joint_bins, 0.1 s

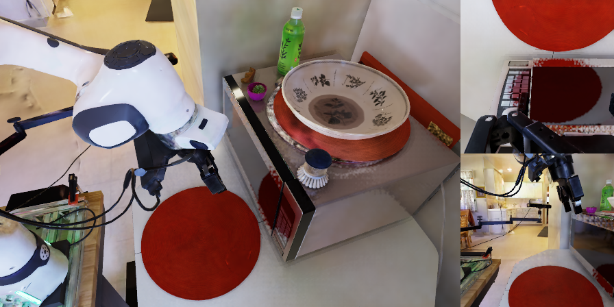R joints -3 -21 3 -149 4 148 -8, 488 4 326, 33 3 -94, -8 100 0, 88. Camera 414 -394 851, 17 64 -74, 97 -26 0

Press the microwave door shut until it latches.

128 128 128 128 128 128 128 255
